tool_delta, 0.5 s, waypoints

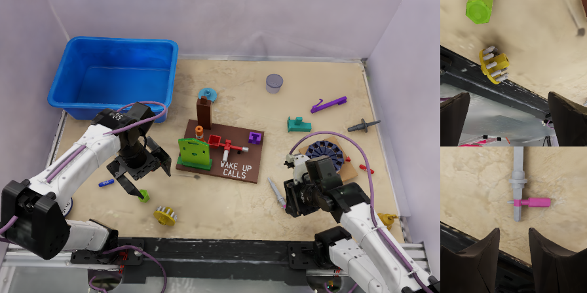R 226 897 284, -32 89 33, 91 18 39, 32. L -173 825 327, 8 100 -5, 73 -3 68, 88. Camera 963, 1 88 47, 100 -2 0

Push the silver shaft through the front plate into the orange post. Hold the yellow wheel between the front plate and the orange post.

R500503504496500501501 L460470524507503583501
